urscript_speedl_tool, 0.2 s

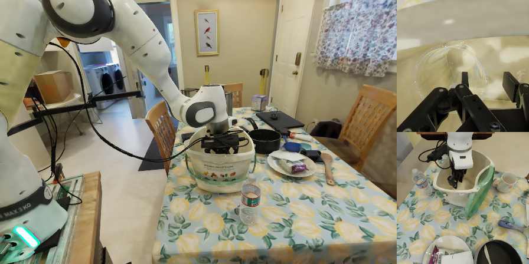R 82 467 637, 14 99 -2, -98 14 14, 45. Camera 577, -3 43 90, 100 6 0

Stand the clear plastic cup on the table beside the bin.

speedl(in_tool([0.000, -0.001, 0.029, 0.01, 0.01, 0.00]), a=5)
rq_move(118)
